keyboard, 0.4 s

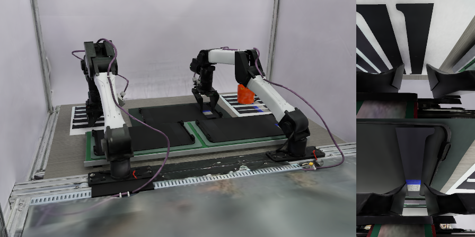R 134 538 1448, -3 99 10, 97 0 26, 51. L -365 540 1309, 6 100 2, 24 0 -97, 64. Camera 565, 0 38 93, 100 0 0

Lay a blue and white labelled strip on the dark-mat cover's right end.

R> d1 x10
